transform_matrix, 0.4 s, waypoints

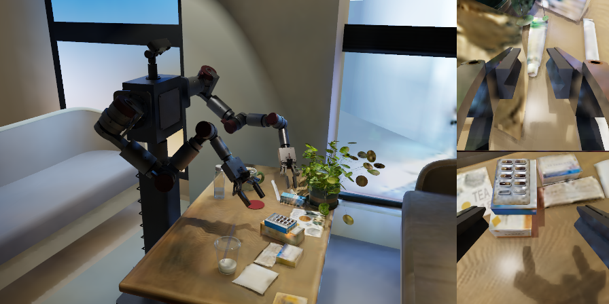R 551 -284 140, 67 -24 -70, -34 -94 -1, 81. L 611 143 37, 32 -63 -71, -89 -45 0, 26. Camera 936 -1680 880, -32 88 -34, 94 34 0
right matrix: 0.659 -0.344 0.669 0.551 -0.248 -0.939 -0.238 -0.284 0.710 -0.009 -0.704 0.140; gripper: 0.081
left matrix: 0.316 -0.893 0.321 0.611 -0.633 -0.450 -0.630 0.143 0.707 -0.004 -0.707 0.037; gripper: 0.026

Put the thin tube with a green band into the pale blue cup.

right matrix: 0.659 -0.346 0.668 0.551 -0.248 -0.938 -0.241 -0.284 0.710 -0.007 -0.704 0.138; gripper: 0.082
left matrix: 0.305 -0.901 0.309 0.618 -0.639 -0.434 -0.635 0.128 0.706 -0.004 -0.708 0.021; gripper: 0.025
